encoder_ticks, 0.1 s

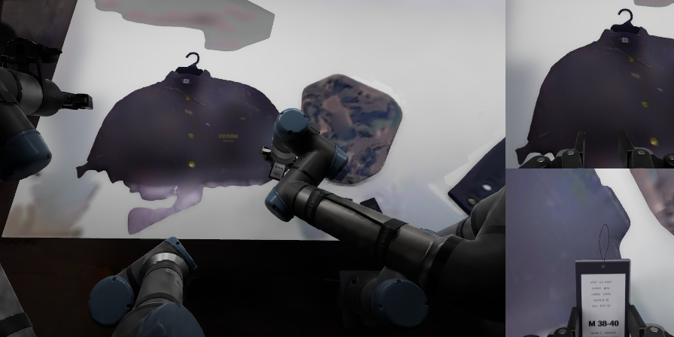R joints -40 -97 -121 -50 89 69, 410 -80 83, 4 0 -100, -33 -95 -1, 47. L joints -52 -66 -109 -74 73 35, 447 425 386, 45 -3 -89, -2 -100 2, 34. Camera 64 5 978, 35 1 -94, 1 -100 0
1593,940,672,1479,3055,2831,47,1451,1297,803,1204,2880,2444,34

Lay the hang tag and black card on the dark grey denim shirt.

1585,803,844,1468,3040,2673,37,1384,1146,853,1304,2907,2412,34
